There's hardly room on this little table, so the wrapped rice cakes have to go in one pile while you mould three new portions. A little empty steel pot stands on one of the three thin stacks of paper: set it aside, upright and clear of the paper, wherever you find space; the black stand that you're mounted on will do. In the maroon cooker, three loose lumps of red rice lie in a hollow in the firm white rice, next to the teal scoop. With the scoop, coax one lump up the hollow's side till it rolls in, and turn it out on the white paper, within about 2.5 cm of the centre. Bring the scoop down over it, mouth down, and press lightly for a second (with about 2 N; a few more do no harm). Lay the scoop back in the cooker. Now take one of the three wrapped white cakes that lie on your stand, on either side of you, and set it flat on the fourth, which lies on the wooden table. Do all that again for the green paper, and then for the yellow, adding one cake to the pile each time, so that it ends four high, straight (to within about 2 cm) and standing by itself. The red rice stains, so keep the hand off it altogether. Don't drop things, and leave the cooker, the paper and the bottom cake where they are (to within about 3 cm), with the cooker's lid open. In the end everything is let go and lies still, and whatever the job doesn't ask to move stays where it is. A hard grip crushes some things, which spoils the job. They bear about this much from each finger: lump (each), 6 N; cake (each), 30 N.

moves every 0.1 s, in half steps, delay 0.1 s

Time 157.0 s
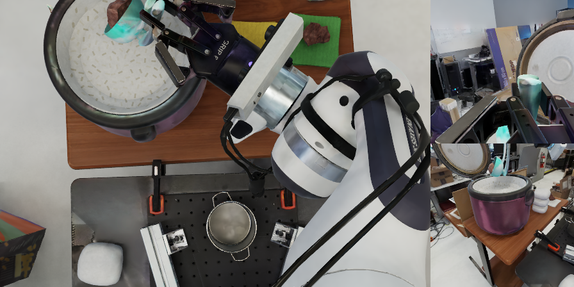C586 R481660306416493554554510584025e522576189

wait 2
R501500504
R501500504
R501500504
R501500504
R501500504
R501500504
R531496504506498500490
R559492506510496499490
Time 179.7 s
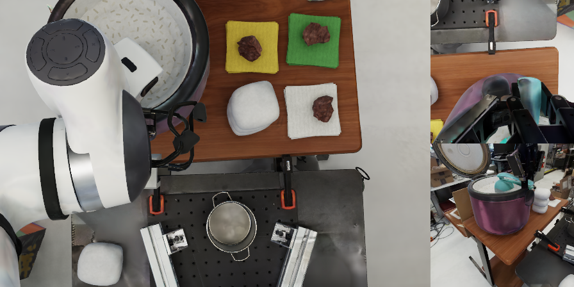C586 R466696265496599486400495497025e500575172

R510524505506504495490
R510518505506504495490
R510514505506504495490
R510510505507504493490
R510510505507504493490
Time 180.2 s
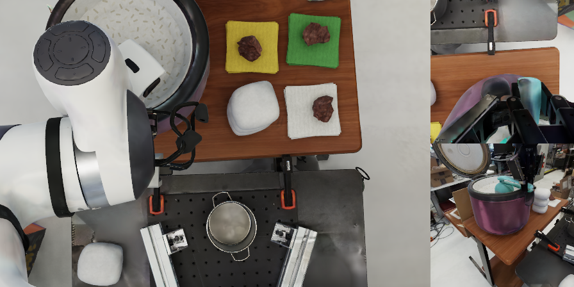C586 R466698265495599485400495497025e501575174

R510508505507504493523
R508508500505504493523
R507504502503502497523
R506502500501502499516
R504500502500500500506
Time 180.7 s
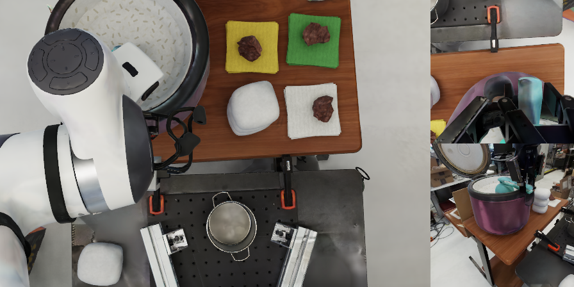C586 R467699265498599488400497499048e501575174

hold
hold
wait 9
R500476476
R500456455
R498442429501500499500
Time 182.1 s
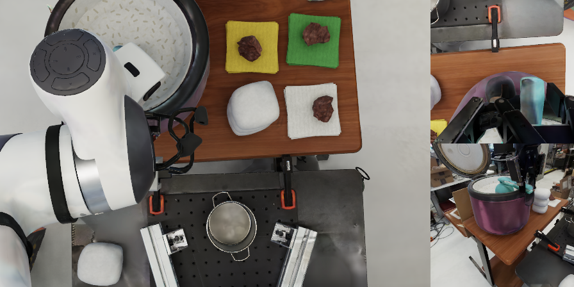C586 R467698264497599487400497499047e500575170

R500434414
R504444421506502495500
R503462414507502493539
R499480406509504495539
R495494399509506495537
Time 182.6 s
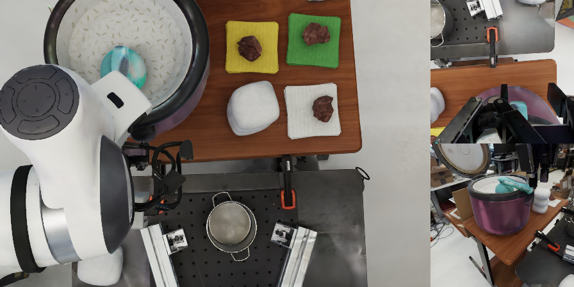C586 R465690251500599488400499499059e496577152

R494502395509508495528
R494504395509510492518
R494504395510510493509
R491516400510510493500
R491528403510510493500
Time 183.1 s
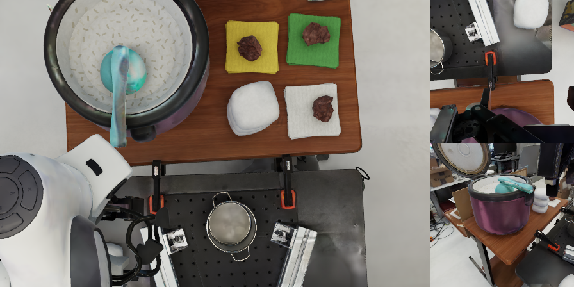C586 R461691233503600491400503501087e496584133

R489536407510510493500
R490552417509508492500
R490562429509508495500
R488570438509508495500
R485580454509508498500
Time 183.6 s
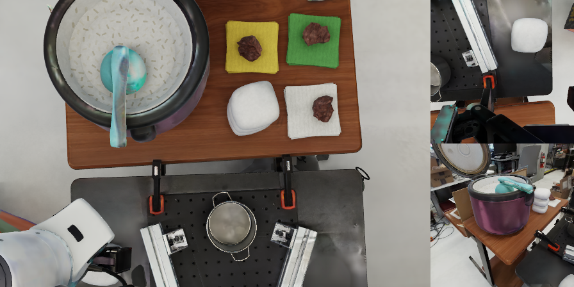C586 R457700217507600494400507503087e500590121

R485588462509508498500
R485592468506508497500
R483598469504506499500
R478600469500506500500
R476602470499506501500
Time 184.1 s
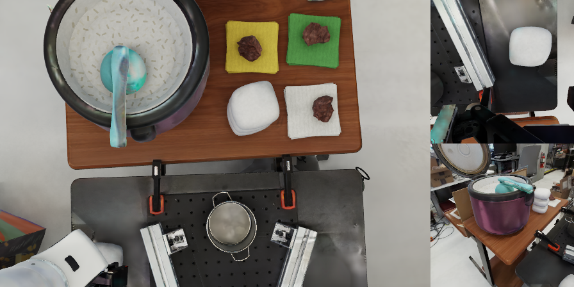C586 R454715211510599500401510505087e498589122

R476602473499508501500
R477598478497508503500
R478588479494508503500
R478568482493508504500e442480585
R475554485493508507500e448488571
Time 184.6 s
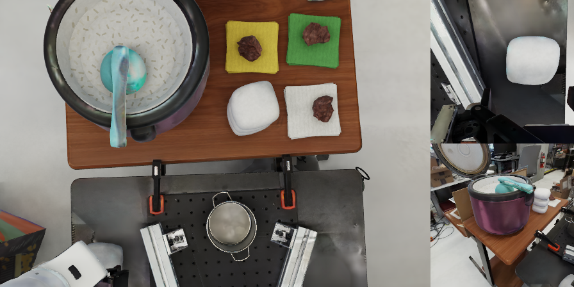C586 R454732207514599502401514506087e489585134

R475544490494506508500
R479538495495504507500
R482532498495502507500
R482528498497502506500
R482524500497502506500e468508518
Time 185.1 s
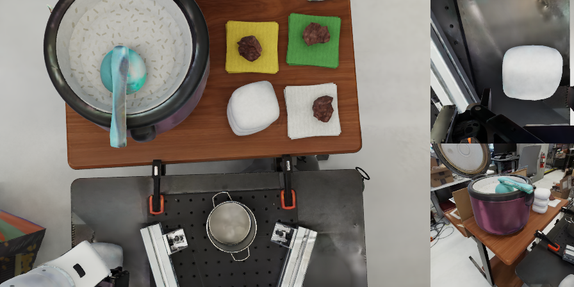C586 R453738206513599500401513509087e482585141

R483522499498500507500
R484522501498500507500
R487518504
R486514505e477512502
R487508506e483510499
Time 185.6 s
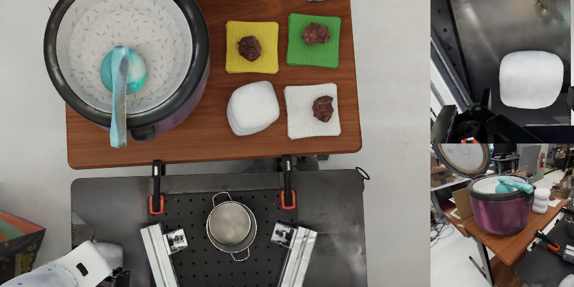C586 R452742205512599499401512508087e478586143

R487504509
R490504509
R490504509
R490504509
R492502510
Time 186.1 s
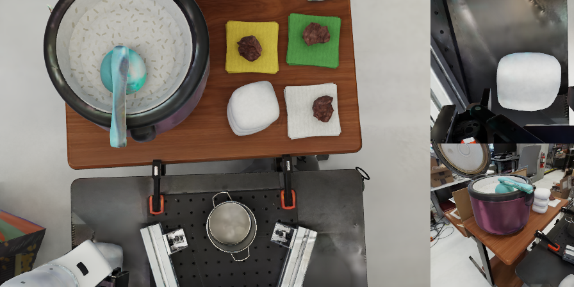C586 R451742205510599499401510508087e478586144

R495502507
R498502504
hold
hold
hold
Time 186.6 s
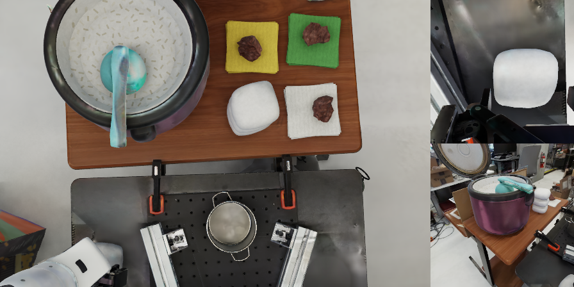C586 R450742206510599500401510509087e476588143

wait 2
R500516497
R501534499
R503548500
R502552509
R501548513
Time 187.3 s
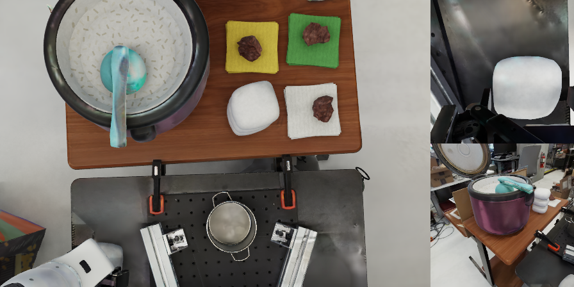C586 R451748204509600497401510509087e471590144

R498542513
R495532512e459542481
R494526511e467536481
R494516508
R494510505
